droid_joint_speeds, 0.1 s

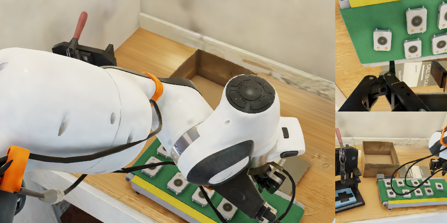R joints -28 23 7 -114 3 152 -17, 637 -225 162, 27 -1 -96, 9 100 2, 56. Camera 149 -369 899, 54 40 -74, 59 -81 0

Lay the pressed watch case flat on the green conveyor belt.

[0.12, -0.17, 0.06, 0.12, -0.08, -0.44, 0.03, 0.36]
